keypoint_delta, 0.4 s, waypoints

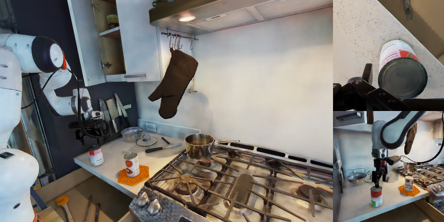R -497 413 919, 0 100 0, -100 0 -9, 88. Camera 563, -2 25 97, 100 8 0

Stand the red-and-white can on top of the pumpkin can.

R499551506500501500500501500
